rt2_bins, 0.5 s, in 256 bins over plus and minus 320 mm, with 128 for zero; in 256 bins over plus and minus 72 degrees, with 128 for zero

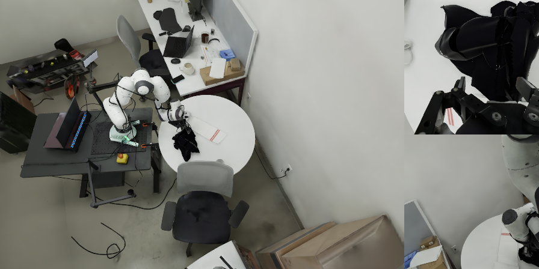R 487 24 113, 20 -37 -91, -64 65 -41, 88. Camera 574 -957 1971, 3 45 -89, 100 -6 0

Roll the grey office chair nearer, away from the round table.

0 130 124 157 133 127 112 0
